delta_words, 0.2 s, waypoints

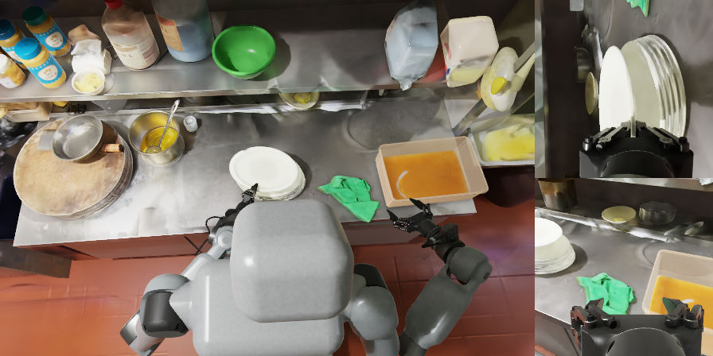R 430 1145 367, -33 59 74, 90 -3 43, 89. L -57 1218 467, 31 47 83, -17 88 -44, 9. Camera 1322, -1 93 38, 100 1 0

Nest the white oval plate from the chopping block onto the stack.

L right 10 down 28 near 1 tipaway 0 close 9
